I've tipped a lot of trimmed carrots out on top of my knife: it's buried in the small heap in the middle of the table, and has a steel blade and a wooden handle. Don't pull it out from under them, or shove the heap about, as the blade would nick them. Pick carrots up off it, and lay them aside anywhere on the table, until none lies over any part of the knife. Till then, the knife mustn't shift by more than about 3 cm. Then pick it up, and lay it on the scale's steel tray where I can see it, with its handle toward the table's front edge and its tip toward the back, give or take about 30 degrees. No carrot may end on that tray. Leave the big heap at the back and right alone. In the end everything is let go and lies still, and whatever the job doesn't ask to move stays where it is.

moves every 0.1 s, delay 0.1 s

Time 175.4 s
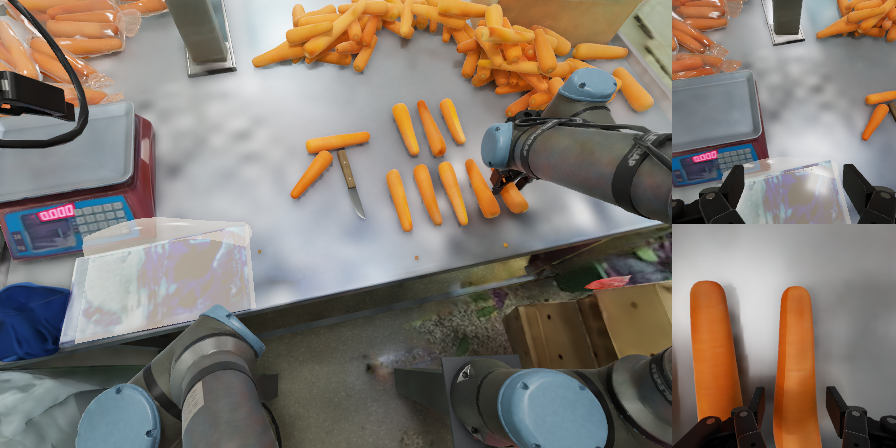C567 R608685354501600492598500520058 L405582323497588547600501504087

R509441503502500500529
R518439505503500500529
R531440508503500500529
R538445509502500500517
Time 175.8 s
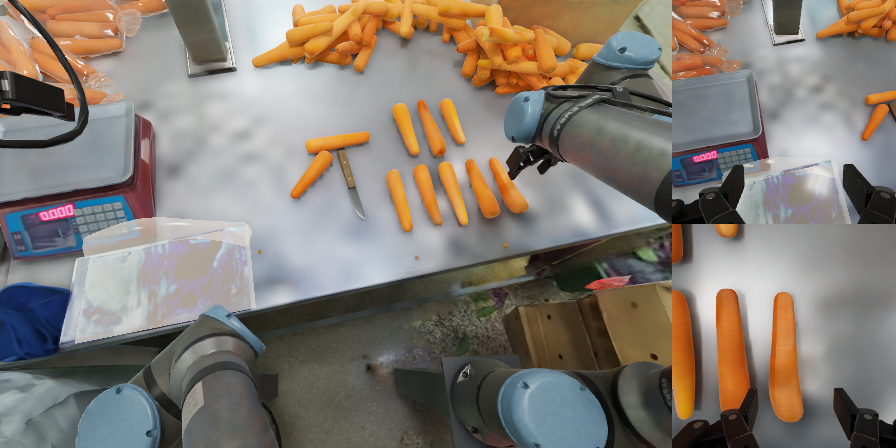C567 R612666355501600495598500520077 L405582323497588547600501504087

R543447510502500500505
R543448510
R542447510502500501500
R541448510
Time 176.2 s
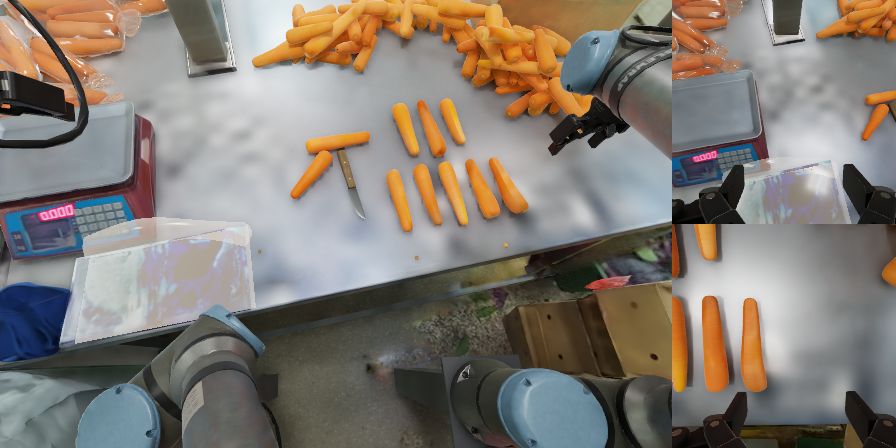C567 R627647358501600497598499520087 L405582323497588547600501504087

R526468506
R511487503
hold
hold
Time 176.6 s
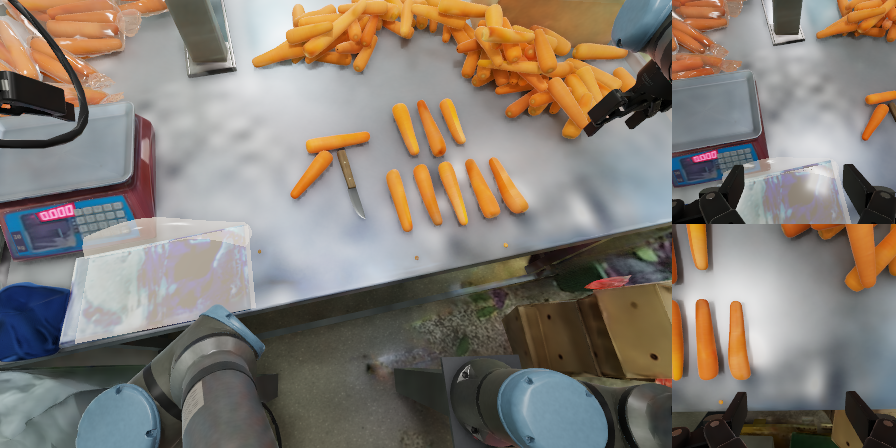C567 R635636360500600498598500520087 L405582323497588547600501504087

hold
L501501502
L503504510499500498500
L506510521497499495500
L511517533494498492500
L519524544492498491500
L529532553490498491500
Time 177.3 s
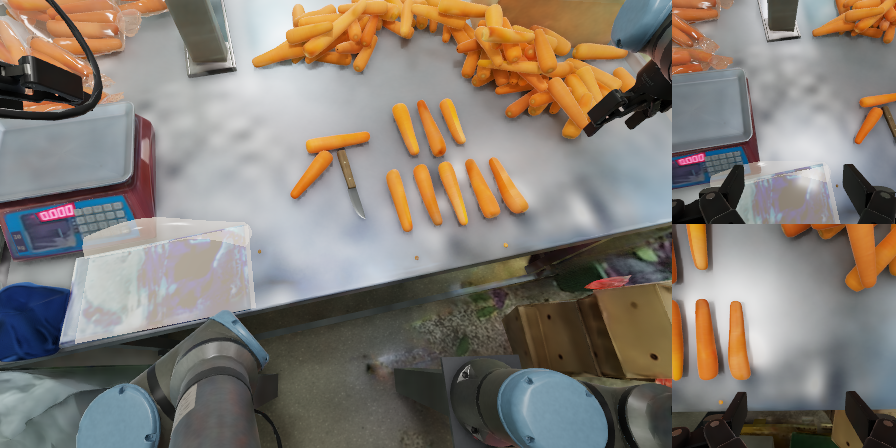C567 R635636360500600498598500520087 L408586331502590543600495505087

L540541560489497492500
L554551564488496493500
L568561564486496494500
L583570561485496496500
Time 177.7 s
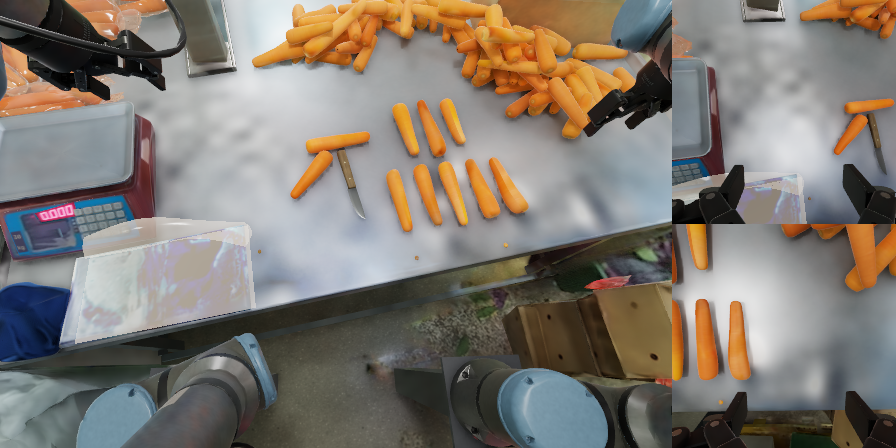C567 R635636360500600498598500520087 L424602352510595530598486511087

L595577552486496498500
L605584541487496501500
L609587528488496503500
L608586515489497505500
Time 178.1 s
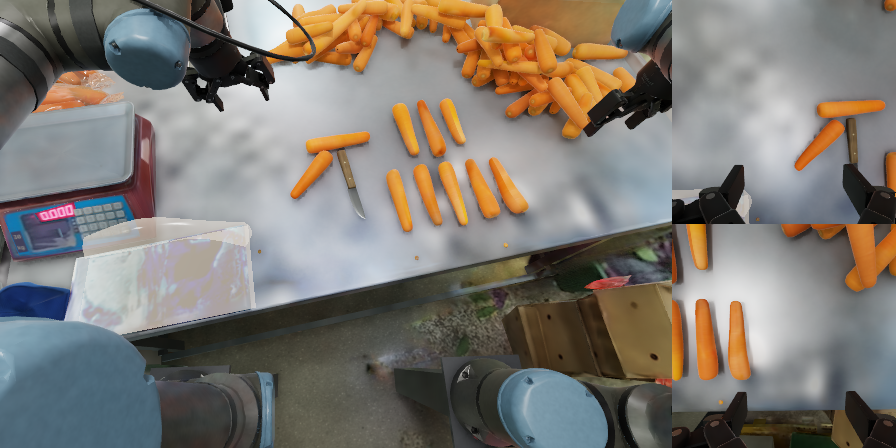C567 R635636360500600498598500520087 L459630369510599513598487518087

L602582502491497505500
L591575493493498506500
L575564488495498505500
L556550487496498505500
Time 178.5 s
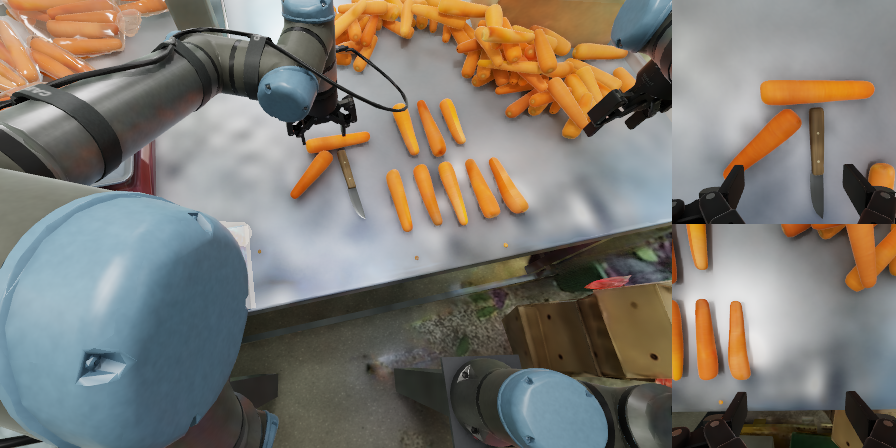C567 R635636360500600498598500520087 L495659369503600503597496522087

L534531490498499503500
L516514496
L504503499
hold
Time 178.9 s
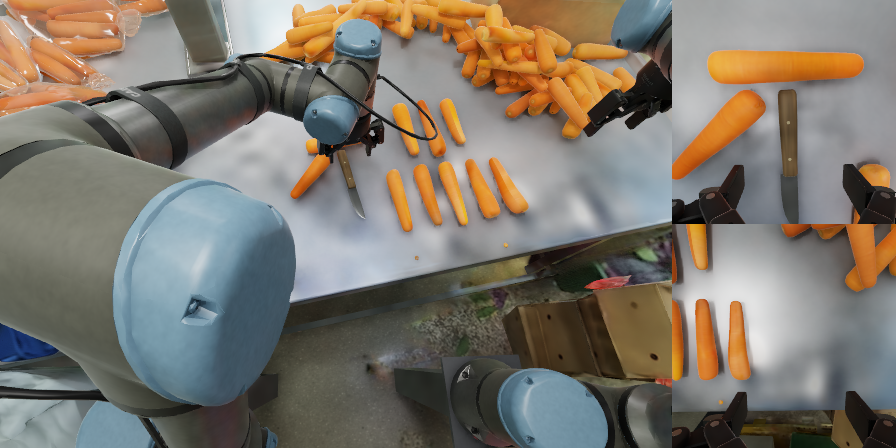C567 R635636360500600498598500520087 L506670366500600500597500523087

hold
hold
L500506500500498500468
L500512499500497499468
L499517499499497499469
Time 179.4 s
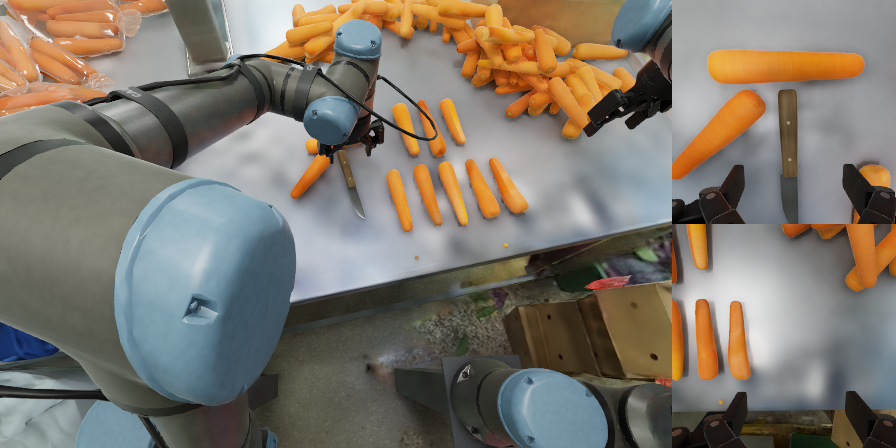C567 R635636360500600498598500520087 L506670366500600500597500524078

L499518499499498500485
L498518500
L499518500
L500518499
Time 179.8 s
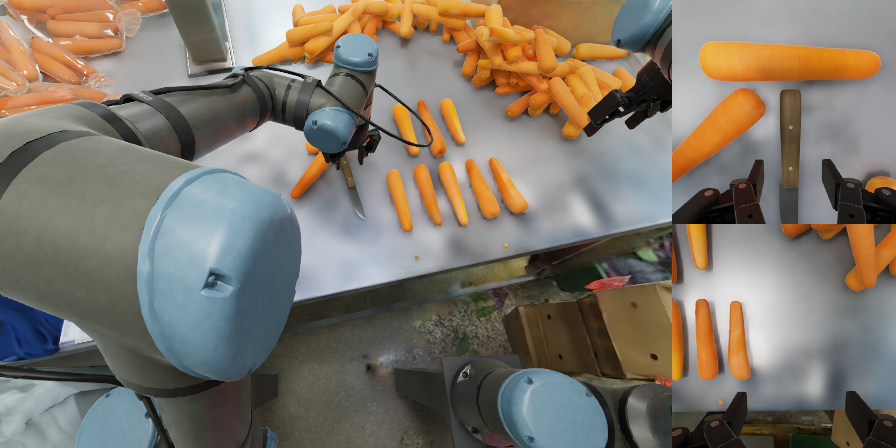C567 R635636360500600498598500520087 L506676366500600500596500527055

L500518500
L500518499
L500517499
L500517499
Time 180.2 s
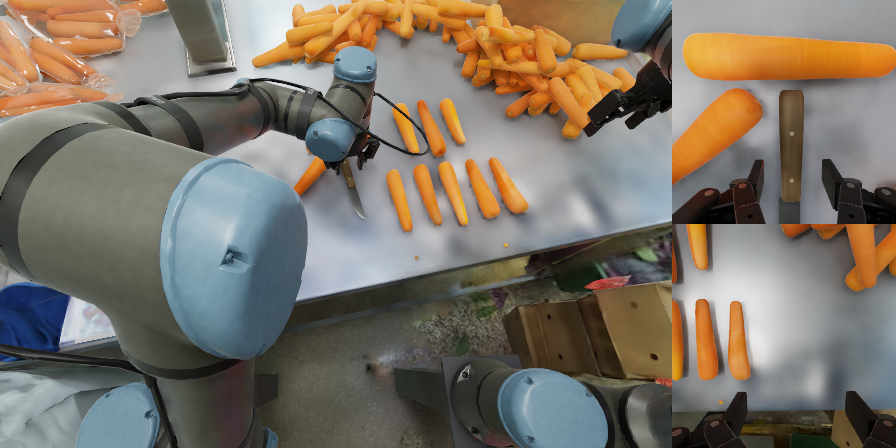C567 R635636360500600498598500520087 L506682366500600500596500527055

L500513500
L500509500
L500504500500500500460
L500503499500500500460
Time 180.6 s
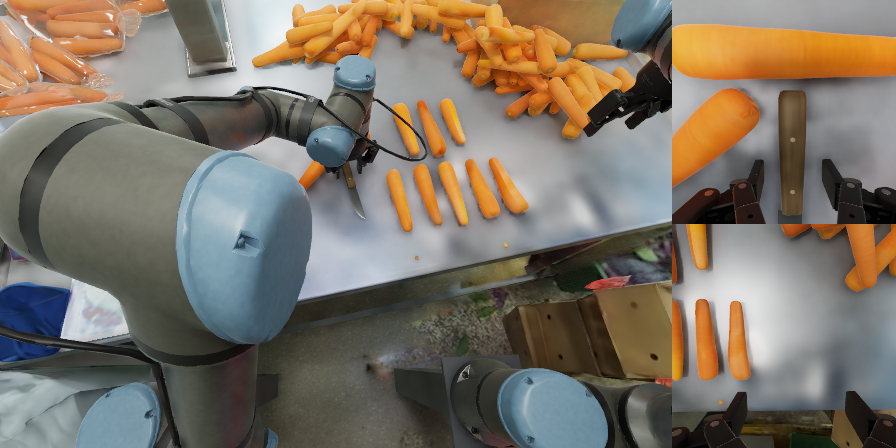C567 R635636360500600498598500520087 L506686366500600500596500527055

L500502499500500500460
L500501499500500500461
L500501500500500500477
L500501500500500500477
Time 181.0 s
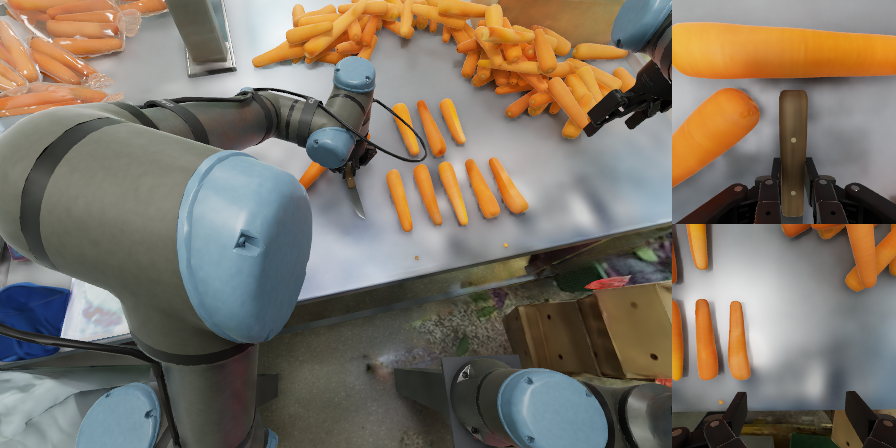C567 R635636360500600498598500520087 L506687366500600500596500527023

L500501500500500500477
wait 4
L500492499
L500483499
L500459500
L501440502
L492430501501491499490
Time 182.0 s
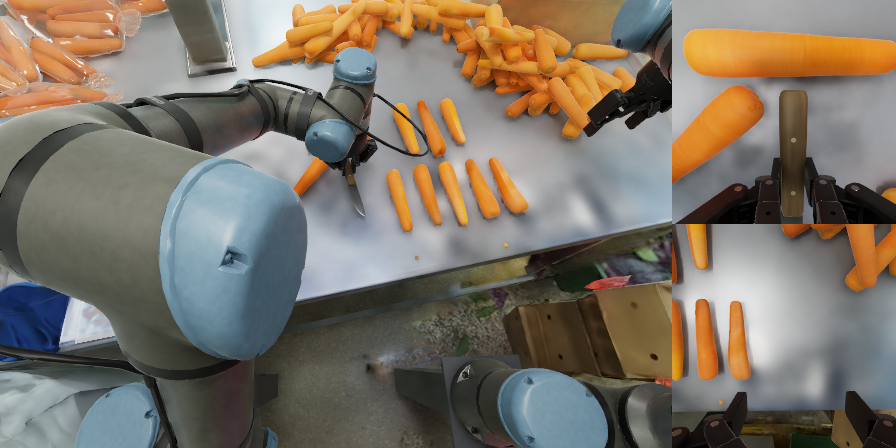C567 R635636360500600498598500520087 L506679365500600499596501527023

L482432500500483499490
L468438499500477500490
L462442500501477500490
L457446498501477500490
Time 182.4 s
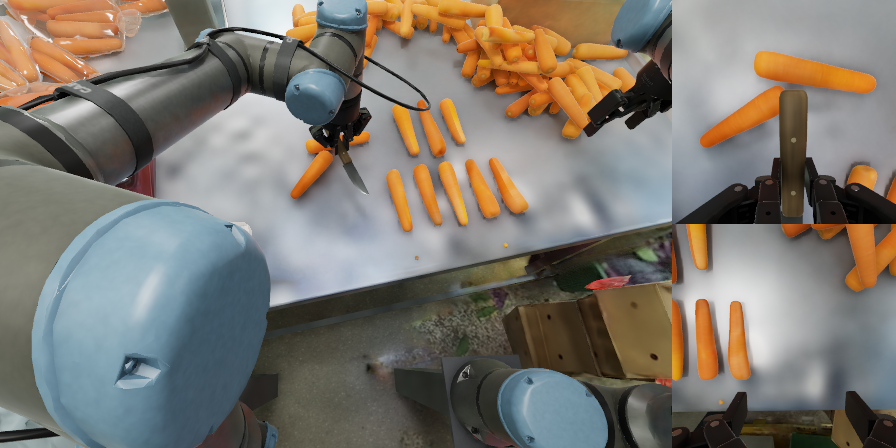C567 R635636360500600498598500520087 L499656365500600499589500545023

L456445498501477500490
L465457498500477500490
L475467500501477500490
L488484500500485500490
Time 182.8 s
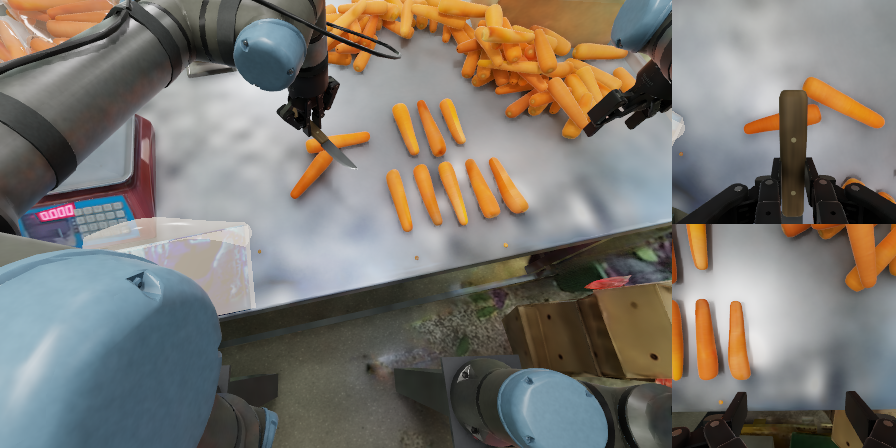C567 R635636360500600498598500520087 L485639365500600499572500569023

L495491501501494500490
L499497501
L500498501
L500498500
